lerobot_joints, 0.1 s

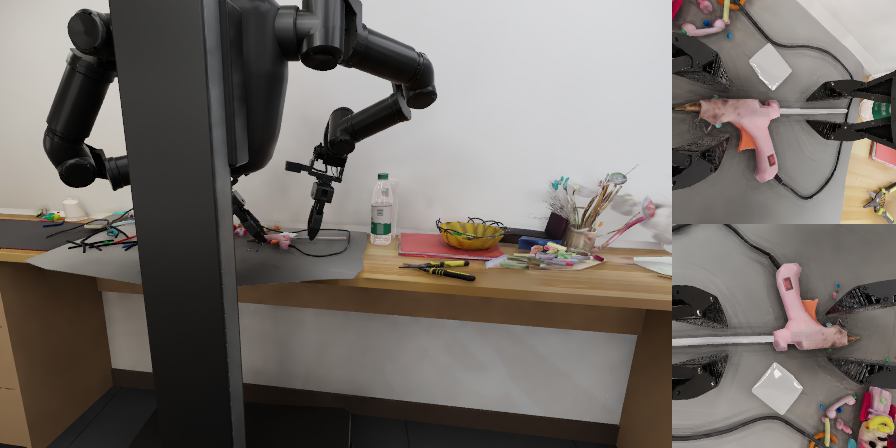R joints -72 -53 106 -114 -17 37 43, 341 -155 19, -6 25 -97, 97 25 0, 29. L joints -6 31 -45 -123 -9 57 -40, 302 -16 20, 15 -60 -79, -97 -24 0, 54. Camera -917 -317 383, 97 7 -25, 7 -100 0
{"right_j1.pos": -72.2, "right_j2.pos": -53.0, "right_j3.pos": 105.5, "right_j4.pos": -113.5, "right_j5.pos": -16.8, "right_j6.pos": 36.7, "right_j7.pos": 43.0, "right_grip.pos": 31, "left_j1.pos": -5.9, "left_j2.pos": 31.0, "left_j3.pos": -45.2, "left_j4.pos": -123.1, "left_j5.pos": -9.1, "left_j6.pos": 57.1, "left_j7.pos": -40.5, "left_grip.pos": 58}

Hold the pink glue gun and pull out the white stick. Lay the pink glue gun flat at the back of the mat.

{"right_j1.pos": -72.1, "right_j2.pos": -52.9, "right_j3.pos": 105.5, "right_j4.pos": -113.5, "right_j5.pos": -16.6, "right_j6.pos": 36.6, "right_j7.pos": 42.9, "right_grip.pos": 27, "left_j1.pos": -5.9, "left_j2.pos": 30.9, "left_j3.pos": -45.2, "left_j4.pos": -123.1, "left_j5.pos": -9.1, "left_j6.pos": 57.0, "left_j7.pos": -40.5, "left_grip.pos": 54}
